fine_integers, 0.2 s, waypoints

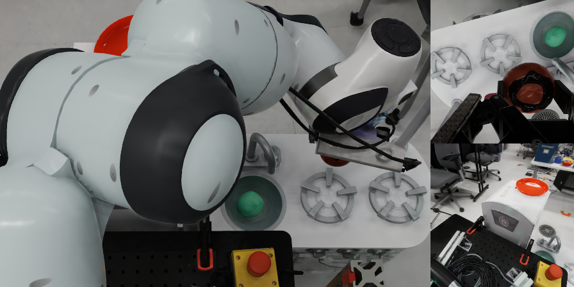R 499 -368 -69, -2 1 -100, 20 98 1, 60. Camera 91 -146 808, 43 1 -90, 3 -100 0
49882,-36807,-6933,-3117,-31054,-112,5992

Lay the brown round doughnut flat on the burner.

51671,-39980,-16039,-3166,-31261,-38,1974
